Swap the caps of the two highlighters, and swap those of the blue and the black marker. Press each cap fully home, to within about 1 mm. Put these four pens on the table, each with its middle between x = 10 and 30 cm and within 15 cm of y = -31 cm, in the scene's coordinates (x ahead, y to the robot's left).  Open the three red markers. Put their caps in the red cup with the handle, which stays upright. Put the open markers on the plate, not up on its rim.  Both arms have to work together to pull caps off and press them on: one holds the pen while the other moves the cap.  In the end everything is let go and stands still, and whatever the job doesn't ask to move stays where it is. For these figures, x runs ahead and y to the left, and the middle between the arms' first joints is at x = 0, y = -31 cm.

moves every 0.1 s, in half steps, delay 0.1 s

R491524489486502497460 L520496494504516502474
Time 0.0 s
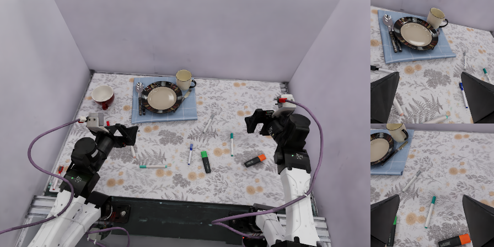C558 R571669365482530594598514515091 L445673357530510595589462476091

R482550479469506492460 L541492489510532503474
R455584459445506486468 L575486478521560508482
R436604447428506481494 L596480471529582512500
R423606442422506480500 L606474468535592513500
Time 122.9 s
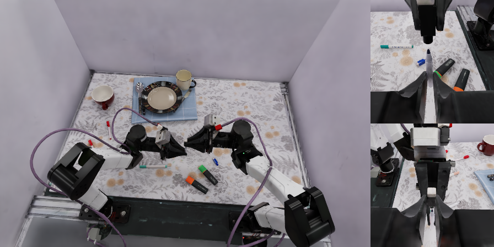C558 R500675341401502510510502599010 L503697340599501490490498401008

L498494502
L498494502
L498494500
L498494500
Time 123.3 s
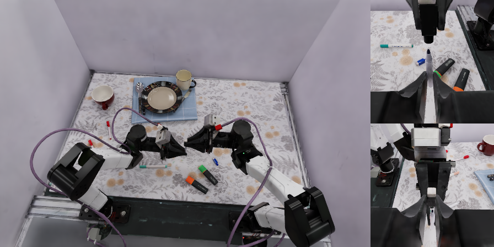C558 R500675341401502510510502599010 L503697340599501490490498401008

L498494500
hold
hold
hold
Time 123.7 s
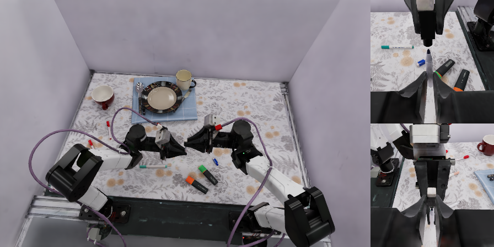C558 R500675341401502510510502599010 L503696340600501490490498400008

hold
L500494502504500496492
L500488504508500493492
L502480504513500491492
L502474504515500489492
L500476502511500491492
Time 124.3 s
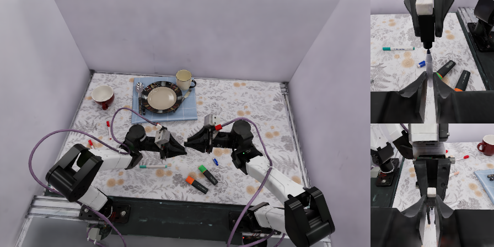C558 R500675341401502510510502599010 L504694341600499490490502400008

L498478504508500495492
L496480502498500502492
L496480500490500507492
L496488500490500507492
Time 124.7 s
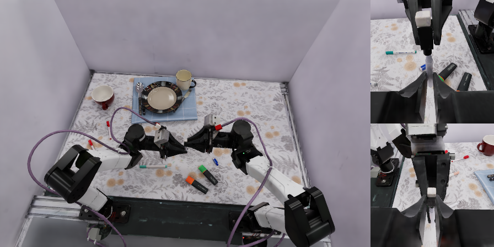C558 R500675341401502510510501599010 L504692341600499490490501400008

L498492500494500504492
hold
hold
hold
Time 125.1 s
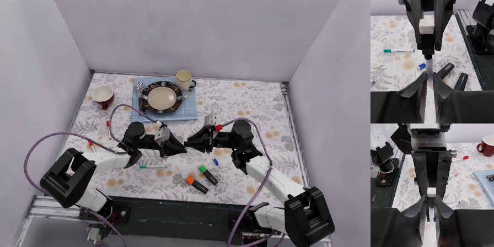C558 R500675341401502510510501599010 L503691340600501490490498400008

hold
R500518498494500498490 L500488502506500496492
R502534496488500497490 L500476506510500493492
R504566494473500490490 L505444512523498484492
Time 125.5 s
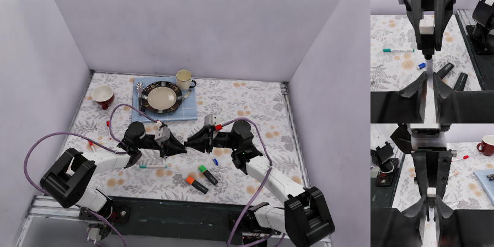C558 R500676341401502510510501599010 L503692340600501490490498400008

R505600490459500483490 L507412517536498475492
R505620488446500478490 L510388523548498468492
R507642483438500475490 L512366525557498462492
R507634481440498475490 L512366525557498462492
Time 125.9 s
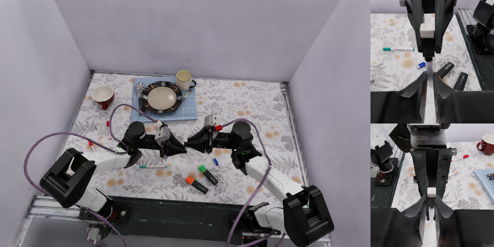C558 R500677341401502511511502599010 L503692341600502492492497400008

R508626477442498476490 L512366521557500462492
R506578479463498485490 L509406513540500473492
R503536484481498491490 L504446506523500484492
R501504488496498498490 L502476500511502491492
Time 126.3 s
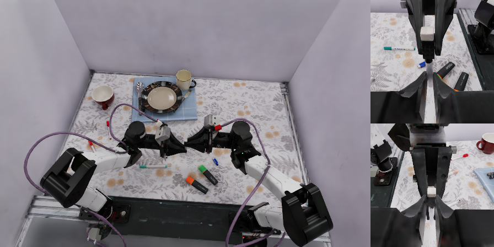C558 R501678342401502511511502599010 L503692341600502492492497400008

R498478494508498503490 L498506494498502500492
R498478494508498503490 L498508494
R498476496508498503490 L498512494496502502492
R498490494502498502490 L498498496502502498492
R499502492498498498490 L500486498506502496492
R499502492 L500486498506502496492
R499502492 L500486498506502496492
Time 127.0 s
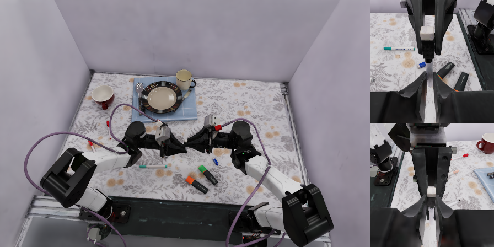C558 R501678341401502511511502599010 L503692341600502491491497400008

R499502492 L500486500506500496492
R499502492 L500486500506500496492
R500502494 L500488500506500496492
R500502496 L500488500506500496492
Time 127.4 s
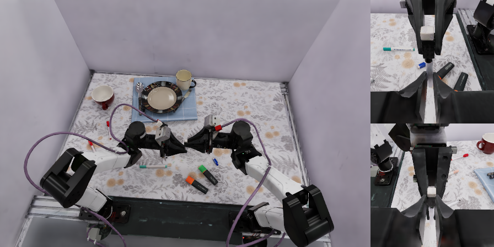C558 R501677341401502511511502599010 L503692341600501491491497400008

R500504498 L498490502506500496492
R498506498 L498492502
R498506498 L498492502
R498506498 L498494502
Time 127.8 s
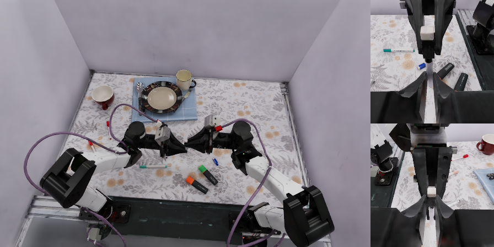C558 R501677341401502511511501599010 L503691341600501491491498400008

R500506500 L498494502
R500508500 L498494502
R500508500 L498496502
R500508500
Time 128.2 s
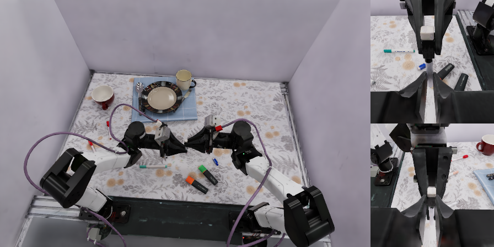C558 R501676341401502510511501599010 L504691341600500491491498400008

R500508500
R500510500
R500510500
R500508500
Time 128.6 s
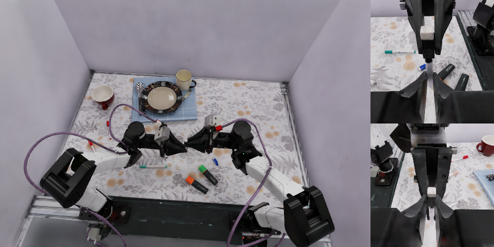C558 R501676341401502510510501599010 L503691341600500491491499400008

R500508500496500500522
R500508500496500500522
R502508500496500500520
R502486502506502504500 L504516494490502507492
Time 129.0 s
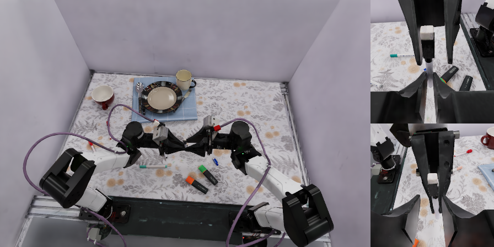C558 R501682340401506509510509599031 L503687342600496492492506400008

R528470502510502505500 L481536489477500516492
R554476500506504502500 L457544487471498520492
R574512500479522486500 L436572475449488538492
R580552496452536470500 L425602462428480556492
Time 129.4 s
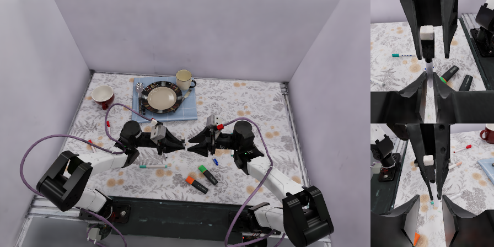C558 R508681341401509515516514598031 L497687342600501496496499400008

R570576497439544459500 L428618447419474570492
R567584509436550451500 L429626443420472578492
R564578519443552442500 L426626448424466586492
R566572521449550438500 L424612448433466593492
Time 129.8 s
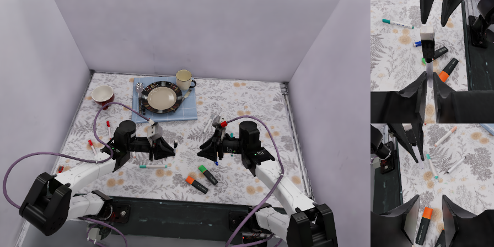C558 R516691340409533526537536585031 L490696338597524504511474404008

R566574521453546431500 L421604444445470598492
R568578519452542427500 L421602436452474602492
R563576513456536423500 L419604432458480606492
R561570511458530421500 L417600434462482607492
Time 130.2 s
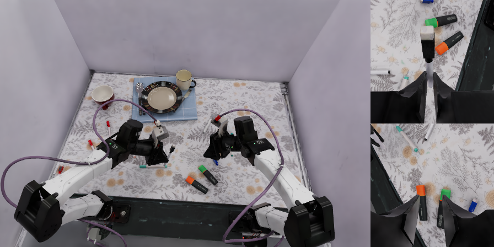C558 R524703342431567528565540564031 L483704333580559510536467413008

R561566511462526419500 L417596438468488609492
R563562513464524417500 L415590442472490610492
R557560516466518418500 L422584446478496608492
R554556518468512420500 L428578449484500606492
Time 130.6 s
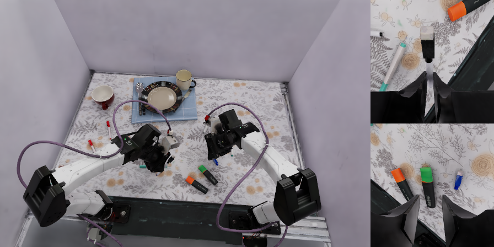C558 R531714343465593513583525550031 L478716327546589504551478417008

R542546521475508432500 L437570457487504593492
R536536519481504441500 L443562462490506583492
R527520516489502457500 L452556474493504565492
R519508517496500468500 L458554477496504550492
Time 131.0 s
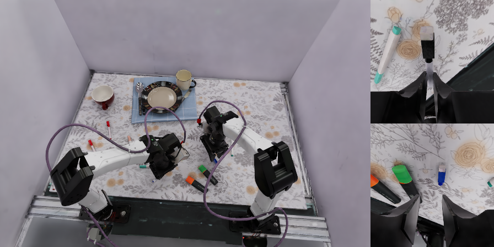C558 R535723345494600497588507546031 L475728324510599500553494415008

R513496513500500480500 L460546479495504537492
R509492511505500488500 L460538479494502529492
R505488512507500491500 L462528481494502523492
R501488514508498493500 L460524477492502521492
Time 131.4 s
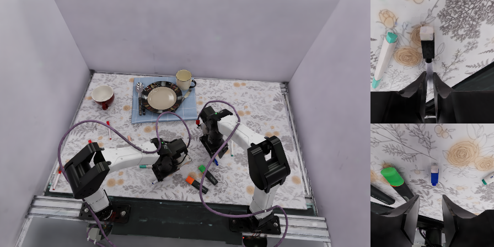C558 R536724345499600496589503546031 L475732324506600501553498415008

R499488514508498495500 L458522473492502523492
R499488514508498495500 L458518473490502523492
R499490514506498498500 L458516473490502523492
R501494510 L458516471490502523492
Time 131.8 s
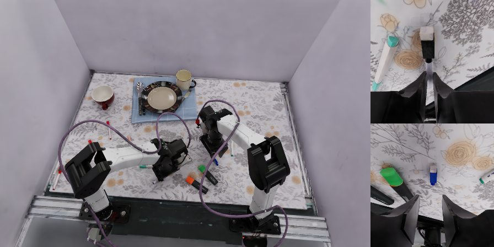C558 R536723346500600498589501546031 L475732324506600501553498415008

R500498504 L458514471490502523492
L460512473490502521492
L466506479491502517492
L475500484495500512492
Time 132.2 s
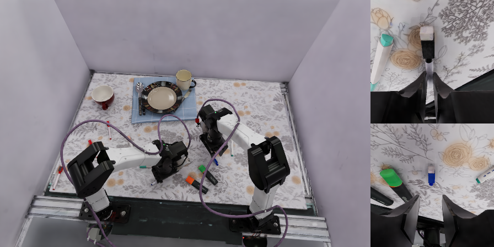C558 R536722347501600499589500547031 L472734322500600499552499415008

L483498489497500508492
L492498495
L496500498
hold
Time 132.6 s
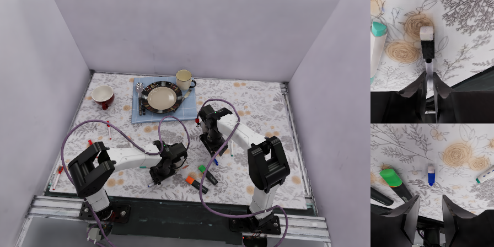C558 R536722347501600499589500547031 L470734321496600497552500415008

hold
hold
R498518502502500500500 L502500502500500498517
R496532504 L502500502500500498517
R498538502 L502498502500500498515
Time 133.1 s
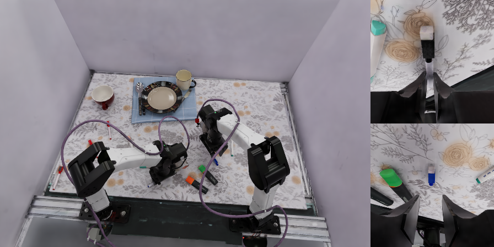C558 R536723347501600498588500547031 L470734321496600497552500415022

R502542498 L502496502
R502530500 L496470496498500502500
R500518502 L487446491496500504500
R500510506 L498410504498478502500
